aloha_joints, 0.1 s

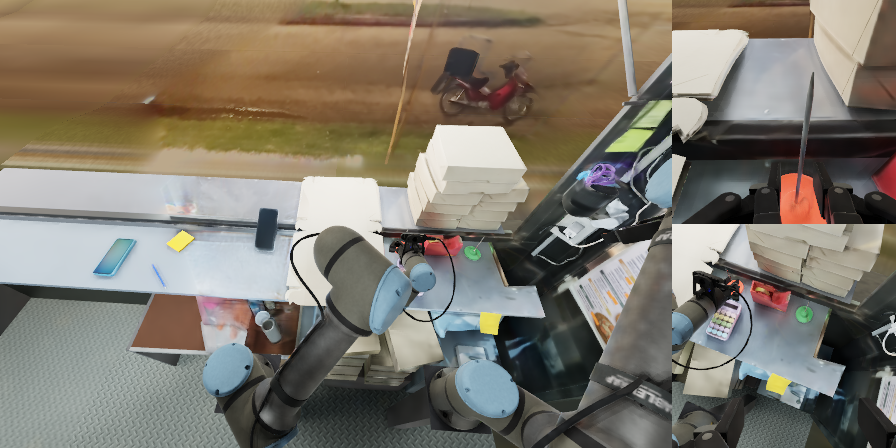R joints -121 -63 -91 -102 107 -51, 244 -518 512, 38 12 -92, 36 -93 3, 87. L joints -136 -138 -103 17 127 -30, 528 -196 47, 84 0 -54, 0 -100 0, 28. Camera -116 40 948, 62 4 -78, 6 -100 0
[-2.370, -2.402, -1.806, 0.291, 2.220, -0.526, 0.33, -2.120, -1.096, -1.586, -1.781, 1.869, -0.897, 1.00]

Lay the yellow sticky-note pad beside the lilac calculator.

[-2.383, -2.370, -1.827, 0.273, 2.229, -0.537, 0.77, -2.120, -1.096, -1.586, -1.781, 1.869, -0.897, 1.00]
